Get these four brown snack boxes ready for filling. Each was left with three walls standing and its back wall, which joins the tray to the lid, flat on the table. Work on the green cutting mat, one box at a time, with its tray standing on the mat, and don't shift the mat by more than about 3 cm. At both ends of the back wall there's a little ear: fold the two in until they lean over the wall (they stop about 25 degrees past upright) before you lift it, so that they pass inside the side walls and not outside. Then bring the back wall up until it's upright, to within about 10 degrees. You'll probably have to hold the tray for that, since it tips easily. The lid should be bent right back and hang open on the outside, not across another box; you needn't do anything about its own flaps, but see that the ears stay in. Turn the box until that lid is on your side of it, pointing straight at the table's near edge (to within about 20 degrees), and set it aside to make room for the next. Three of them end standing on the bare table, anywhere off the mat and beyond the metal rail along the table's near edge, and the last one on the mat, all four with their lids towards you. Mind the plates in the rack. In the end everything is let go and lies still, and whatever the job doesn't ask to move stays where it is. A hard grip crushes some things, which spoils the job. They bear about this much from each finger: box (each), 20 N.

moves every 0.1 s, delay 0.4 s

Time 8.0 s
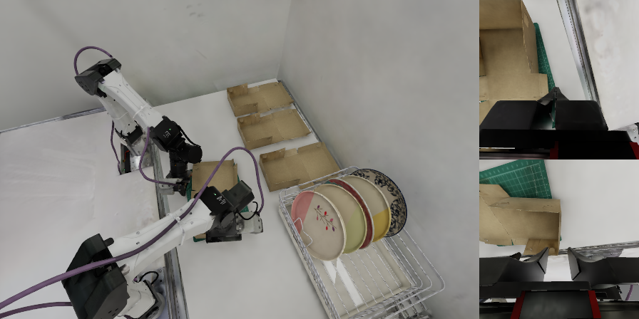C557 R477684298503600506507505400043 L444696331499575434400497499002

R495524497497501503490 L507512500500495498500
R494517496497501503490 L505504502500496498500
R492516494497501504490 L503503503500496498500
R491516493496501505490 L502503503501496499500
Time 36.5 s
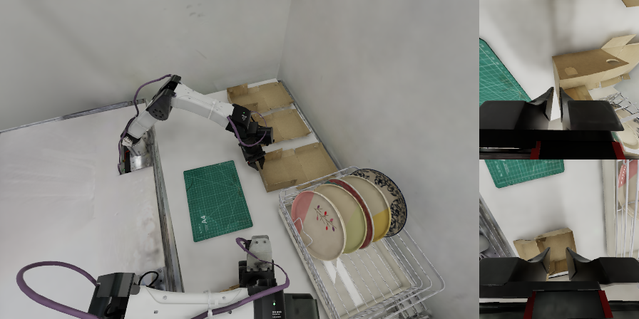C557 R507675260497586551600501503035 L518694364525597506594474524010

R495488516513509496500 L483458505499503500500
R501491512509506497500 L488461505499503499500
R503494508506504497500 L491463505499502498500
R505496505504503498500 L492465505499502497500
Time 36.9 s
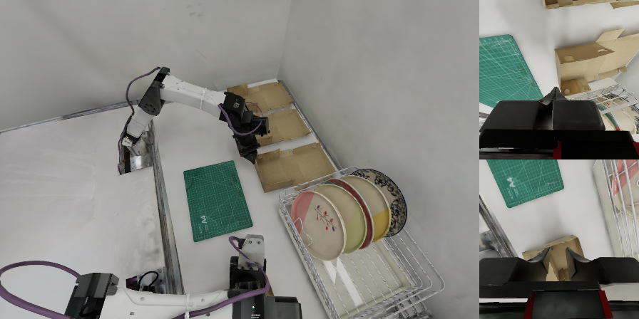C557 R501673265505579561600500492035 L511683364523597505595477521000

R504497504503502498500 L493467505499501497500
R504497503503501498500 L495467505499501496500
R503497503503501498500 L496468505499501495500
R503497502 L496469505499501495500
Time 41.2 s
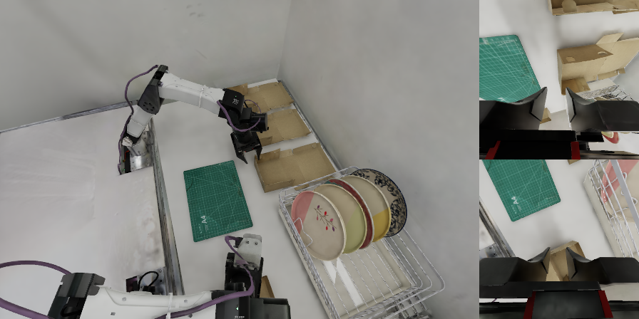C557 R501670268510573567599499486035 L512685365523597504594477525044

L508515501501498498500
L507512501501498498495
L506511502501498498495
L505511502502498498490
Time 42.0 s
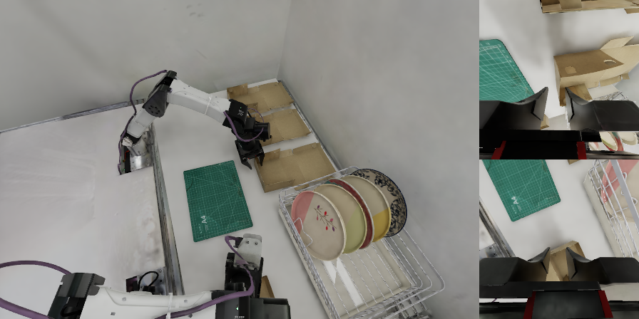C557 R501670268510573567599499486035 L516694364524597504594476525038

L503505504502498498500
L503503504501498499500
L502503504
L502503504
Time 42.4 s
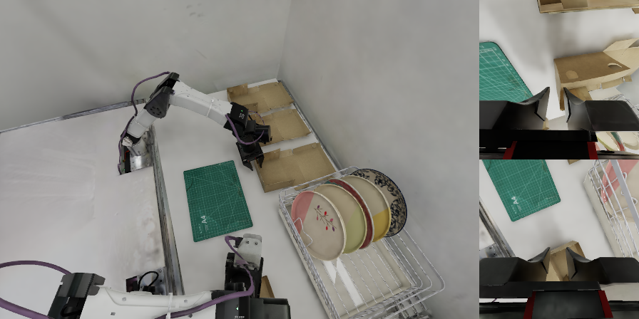C557 R501670268510573567599499486035 L516697364524597504594476525032

L502502504
L502501504
L502501503
L501501503
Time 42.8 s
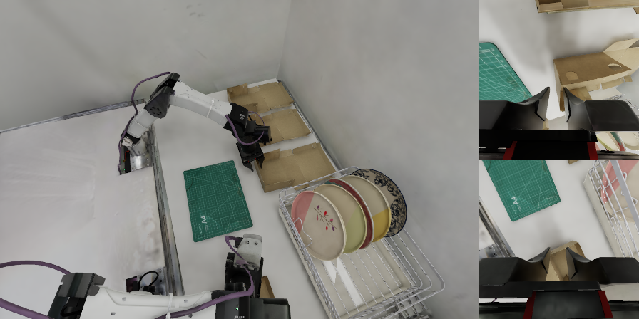C557 R501670268510573567599499486035 L516698364524597504594476525032

L501501502
L500501502
L499501502
hold
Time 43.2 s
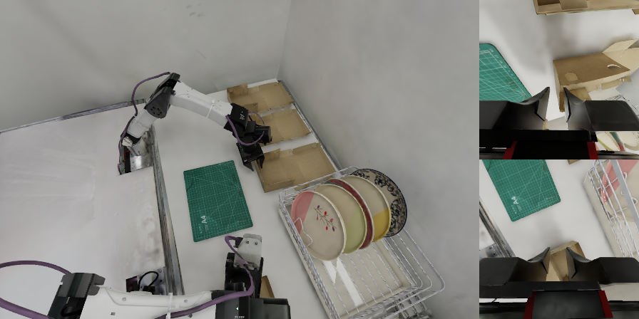C557 R501670268510573567599499486035 L517698365524597505593475525032

hold
hold
hold
hold
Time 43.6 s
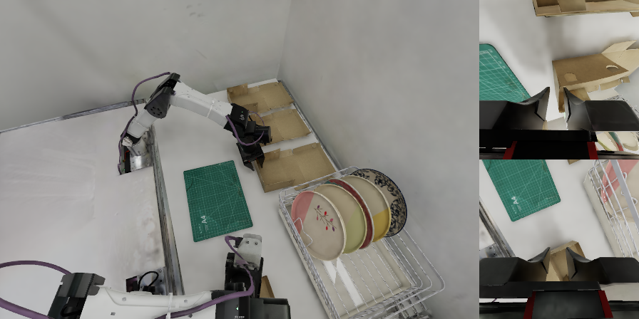C557 R501670268510573567599499486035 L517698365524597505593475526032

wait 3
L500499499500500499495
L500499499500500499495
L500499499500500499490
L502496499500500499490
L502495499500500499490
L502495499500500499490
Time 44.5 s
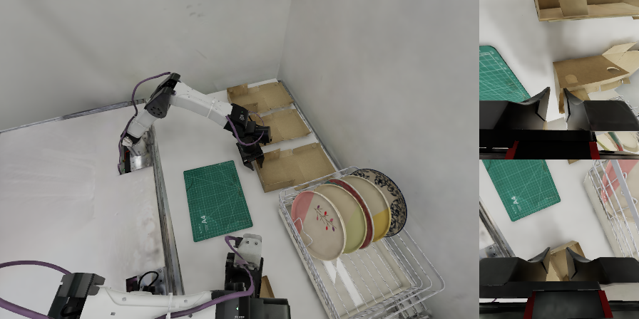C557 R501671268510573567599499486035 L516699365524597506593476526028

L502496499500500499491
L502496499500500499493
L501496499500500499495
L501496499500500499495
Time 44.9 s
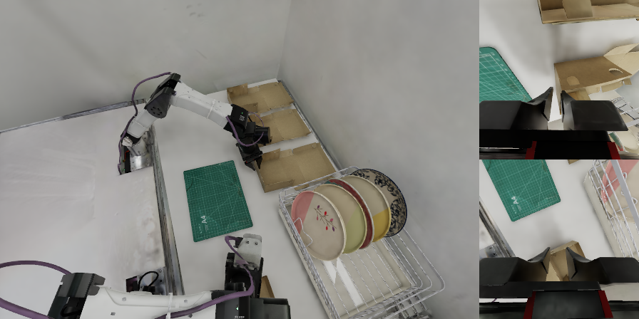C557 R501671268510573567599499486035 L516699365524597506593476526015

L501496499500500499495
L501496499
L501496499
L501496499
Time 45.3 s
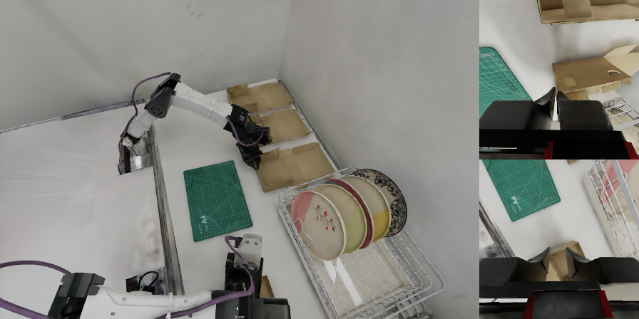C557 R501671268510573567599499486035 L516699365524597506593475527004

L495483502500502500505
L488471504500504501500
L480454508500506501500
L474439510499509501500
L472431512499510501500
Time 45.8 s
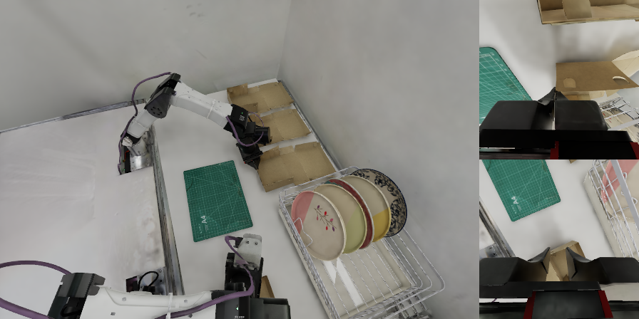C557 R501671268510573567599499486035 L516699365524597506593476527002

L469432513498511502500
L468443511499511504500
L466454509499512506500
L473472505499510506500
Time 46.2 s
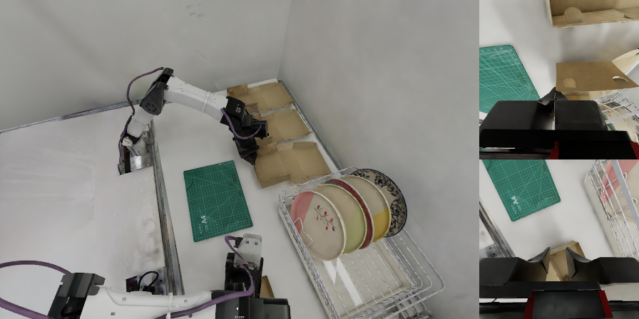C557 R501671268510573567599499486035 L511686368524597506594476523002

L480485502498508505500
L486494501498505504500
L491497499498504502500
L494496499498504501500
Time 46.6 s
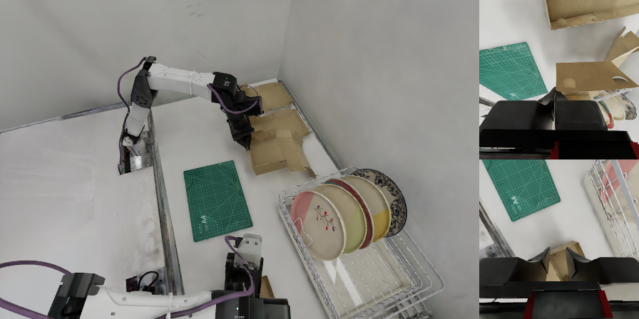C557 R501671268510573567599499486035 L506670371524597504596476516002

L495496499498503501500
L495496499498503501500
L497497500
L498497499
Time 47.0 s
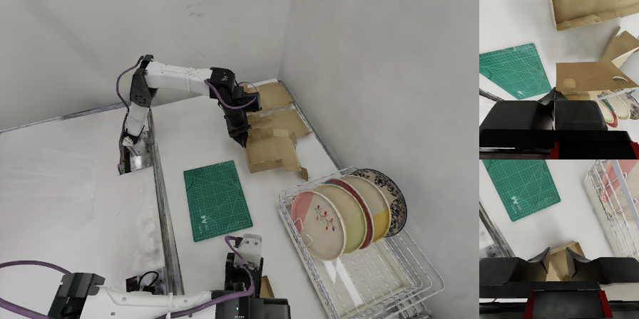C557 R501671268510573567599499486035 L503669371521598504597479515002

L500498499
hold
hold
hold
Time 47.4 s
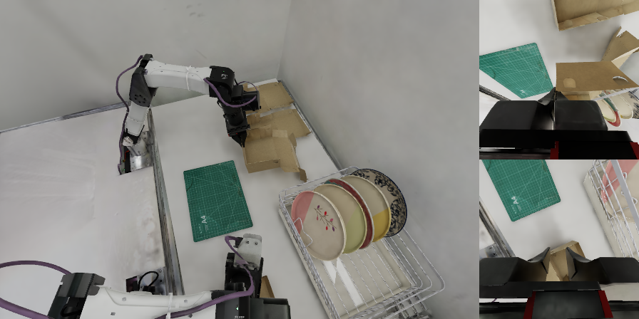C557 R501671268510573567599499486035 L502668371520598502597480512002

hold
L487499504500503499500
L472497507500507498500
L470497508500508498500
L468494510500510497500
L471496510500512496500
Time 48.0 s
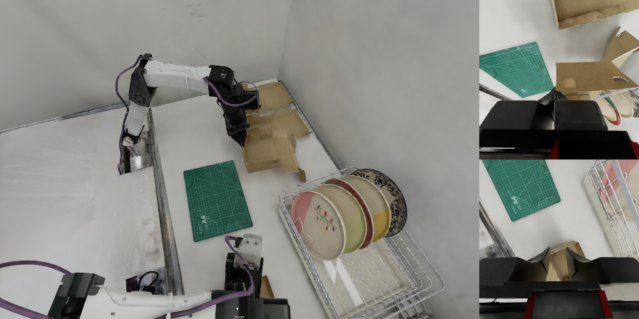C557 R501671268510573567599499486035 L502668371520598501597480512002

L464505510501513498500
L460505510501514499500
L461502510500515497500
L461501510500515497500
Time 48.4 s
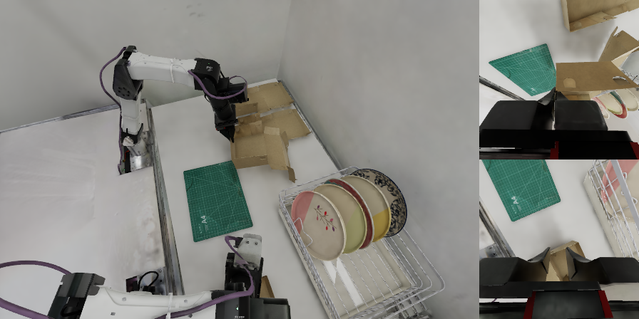C557 R501671268510573567599499486035 L490664374522597500597478504002

L474504507500511498500
L474505505500512499500
L471506505500514499500
L461509507500515501500
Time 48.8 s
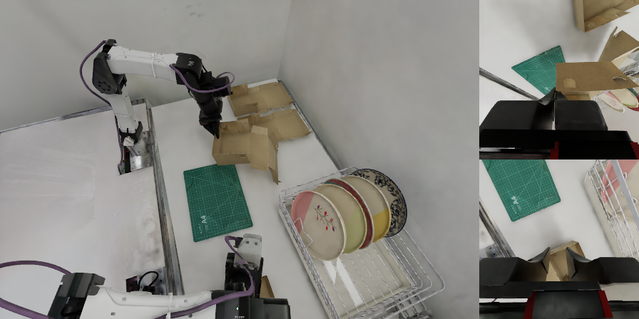C557 R501671268510573567599499486035 L476662378524597497597476492002

L457505501499520499500
L458502494499524499500
L469506478499528501500
L480509467499529502500
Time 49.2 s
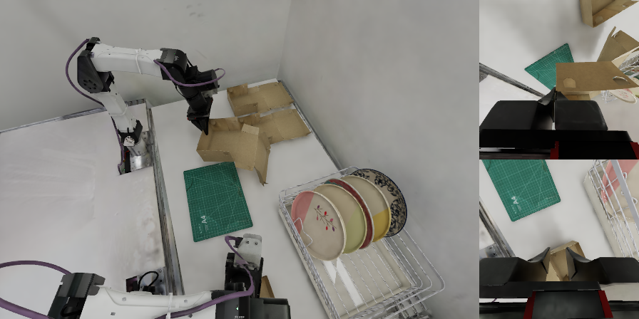C557 R501671268510573567599499486035 L466661381526597495595474482002

L496512457499528503500
L506513450498526504500
L513513456498521504500
L521511457498519502500
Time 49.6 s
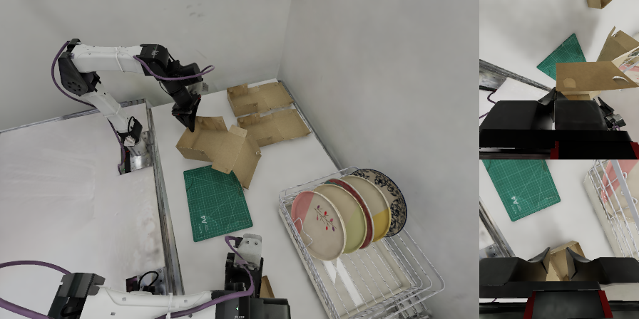C557 R501671268510573567599499486035 L456658380529595490589469466002

L524508457498518500500
L526506454498518499500
L527506451498519499500
L527508450498519499500
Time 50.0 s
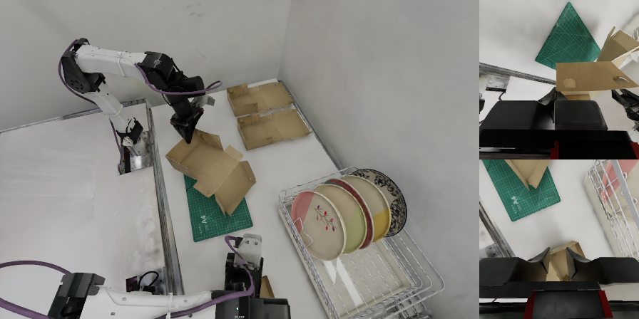C557 R501671268510573567599499486035 L456660365523596482577471443002

L526509451498518500500
L526509451498518500500
L525510450498519500500
L519511458499516501500
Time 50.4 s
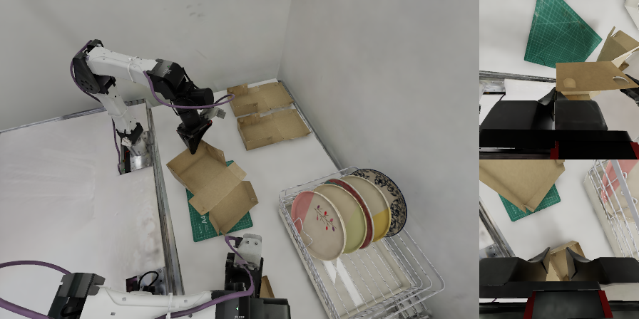C557 R501671268510573567599499486035 L462659353521595478565470431002

L515512461499516502500
L511512463500515503500
L508514472500511503500
L503518481500508504500
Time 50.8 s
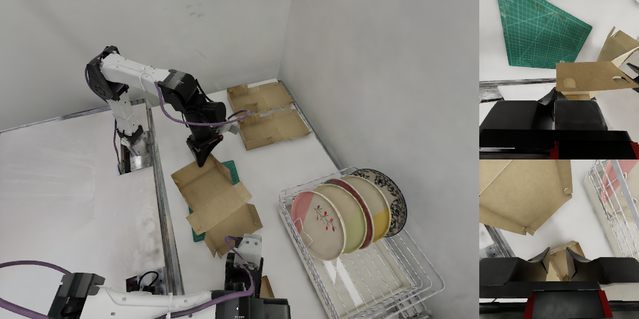C557 R501671268510573567599499486035 L470659340520594473552466421002

R500501515500497500495 L498532494500505505500
R499503530500493500495 L499542498499505505500
R499504530500493500490 L501544500500504504500
R499505536500493500490 L504539506499503502500
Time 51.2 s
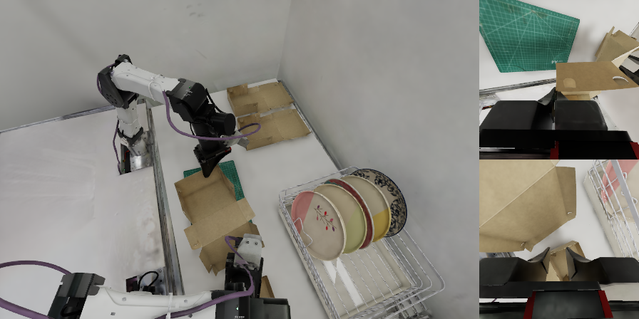C557 R501671268510573567599499486035 L474659333518594471544466417002

R501507536500494501490 L508532512498503500500
R502508540499493501490 L507531516498503500500
R501510545500492502490 L505528523500503500500
R504509544499493502491 L504523527500504499500
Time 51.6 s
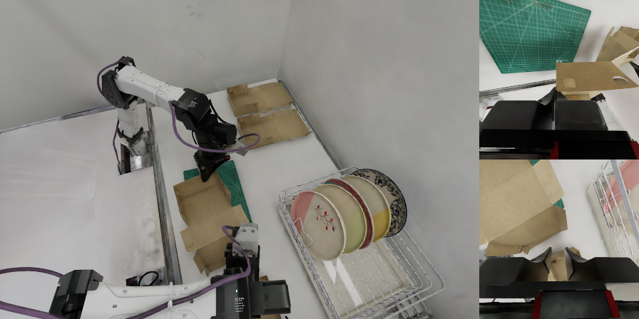C557 R500670275506573568600498494027 L471667333512595471542469415002

R506506544500493500493 L503520530501505499500
R508503546500493499494 L504518535503505500500
R511500548501493497500 L504518537505506502500
R512498548501493497500 L503519537507507503500
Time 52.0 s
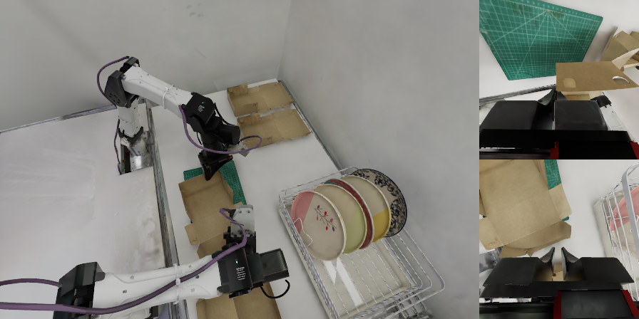C557 R498674288496574568600500505013 L472676341510596472542471414002

R511499550501492497500 L499523539509506505500
R510500550501492497500 L496526540512506507500
R509500550502492497500 L495529539513505508500
R508502550502492498500 L492535534513504509500
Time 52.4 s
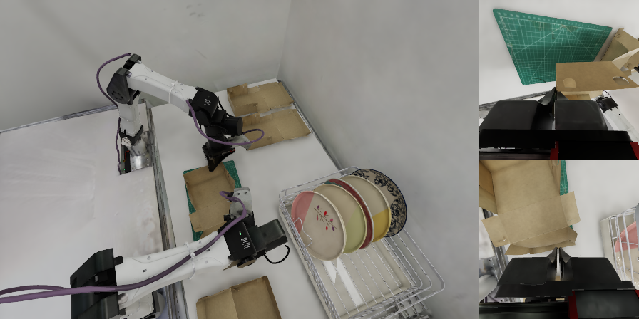C557 R497676301488574566599502516004 L474678352511596474539472412002

R509503550502492498500 L490539530513503510500
R508504549502493498500 L487540526512502509500
R507510543501495498500 L486541521510501509500
R505513535501498497500 L489539516508501508500
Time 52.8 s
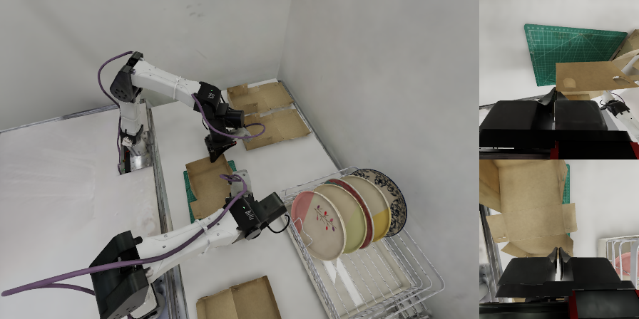C557 R497678314482574565597502525004 L474680362508598481536480409002

R507514529502500497500 L494535511506501506500
R508512525502501497500 L496532508505501505500
R508509520502501498500 L496529507504500506500
R507509517 L496528505504500505500
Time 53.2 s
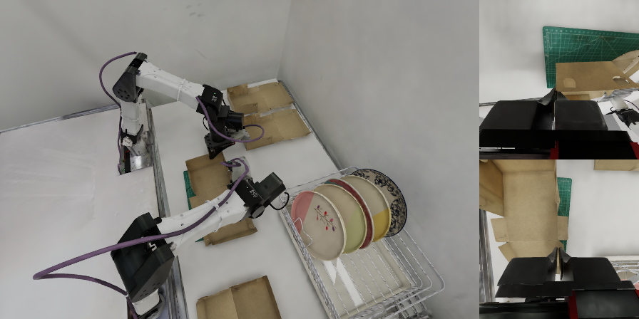C557 R497683327476574563594502534004 L471687368503600491535490407002

R506508516 L497527504504500505500
R506507515 L497526504503500504500
R505506515 L497526503503500504500
R505507515 L496527503503500505500
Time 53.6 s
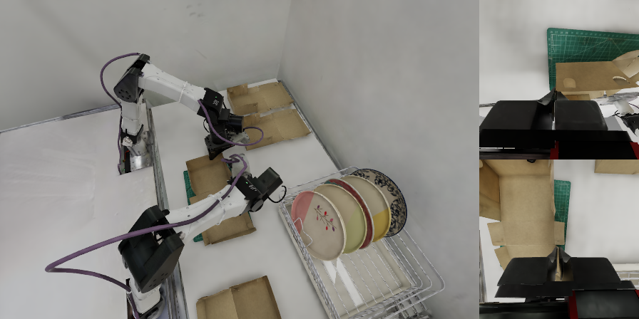C557 R498686331476574563594501534004 L471690369503600492535492407002

R504507514 L496526503503500505500
R504508513 L495526502503500505500
R503506511 L495525502503500505500
R504504509 L494523502503500505500
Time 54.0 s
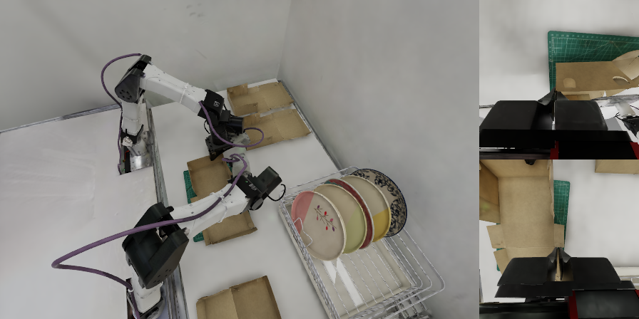C557 R498688333477574563594501534004 L472691370504600493535492406002

R503502508 L494522502503500505500
R503502507 L493522502503500505500
R503502507 L493521501502500505500
R502502507 L494519501502500505500
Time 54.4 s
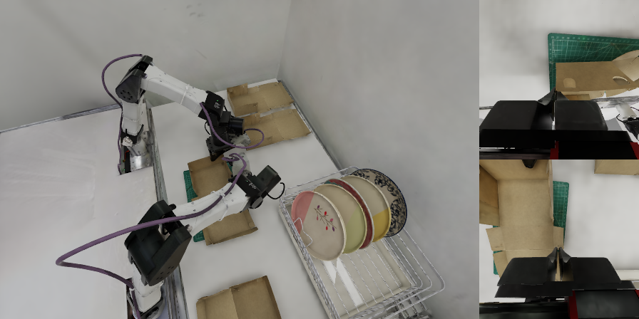C557 R498690335477574563594500533004 L473692370504600494535493406002

R502502506 L496511500501500503500
R503499505 L498504499
R504497504
R504496502 L499498499
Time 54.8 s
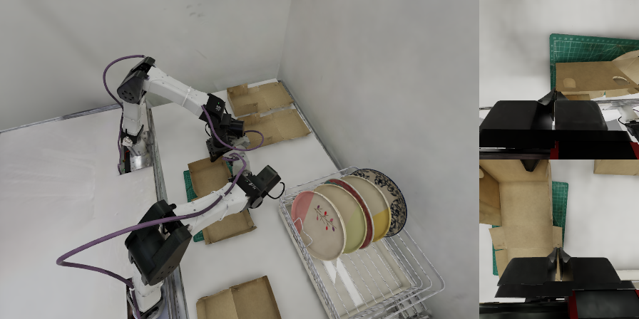C557 R498691335477574563594501533004 L471697371501600495535495406002

R503497502 L499498500
R501498501 L499498500
L499498500
L499498500
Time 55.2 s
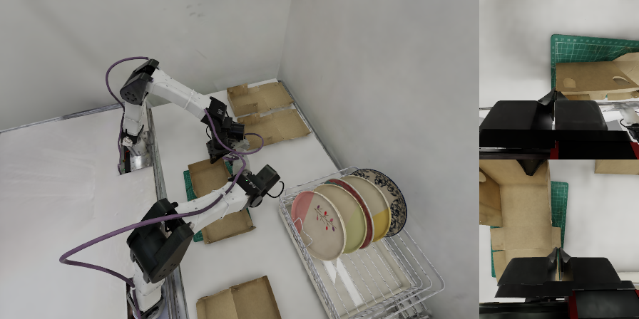C557 R498691336478574563594500533004 L471698371500600496535496406002

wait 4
R509503511500499499500
R519505522
R518506522
R505523515
R492536507497499503500
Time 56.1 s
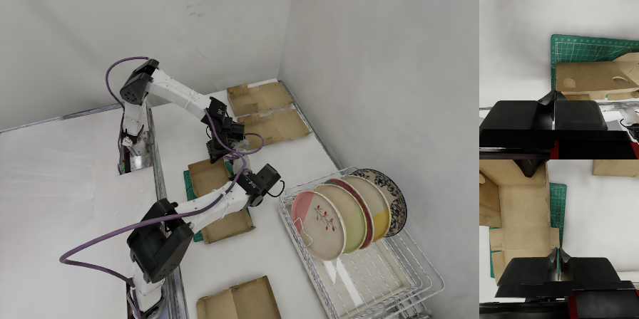C557 R499690337478574564594499533004 L471698371500600496535496406002

R491531505498499503500
R490533503498499502500
R488533499498500502500
R482517490
